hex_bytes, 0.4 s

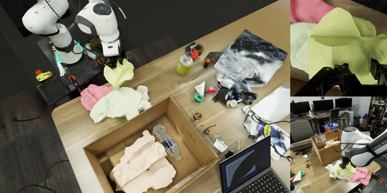R -140 819 603, 6 100 -6, 64 1 77, 34. Camera 1059, 0 89 46, 100 0 0

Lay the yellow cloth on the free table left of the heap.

782AE98217F27D973EFEA
